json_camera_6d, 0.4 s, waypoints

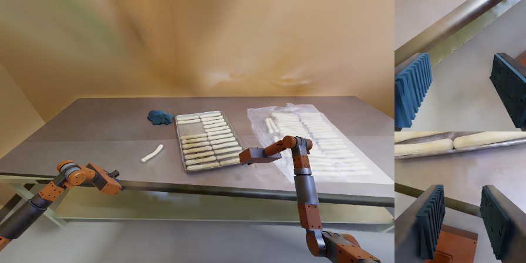R 251 159 826, -27 42 86, 96 5 28, 28. L -387 260 791, 20 48 85, 79 43 -43, 47. Base. Camera 866, 0 -78 -63
{"right": {"position": [0.251, 0.159, 0.826], "rotation": [-0.076, -0.906, 0.417, 0.959, 0.048, 0.279], "gripper": 0.028}, "left": {"position": [-0.387, 0.260, 0.791], "rotation": [0.576, -0.762, 0.296, 0.791, 0.430, -0.434], "gripper": 0.047}, "base": [0.000, 0.000, 0.000]}

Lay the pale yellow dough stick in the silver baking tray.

{"right": {"position": [0.251, 0.159, 0.826], "rotation": [-0.076, -0.906, 0.417, 0.959, 0.048, 0.279], "gripper": 0.027}, "left": {"position": [-0.387, 0.260, 0.791], "rotation": [0.577, -0.762, 0.296, 0.791, 0.430, -0.435], "gripper": 0.047}, "base": [0.019, -0.006, 0.001]}
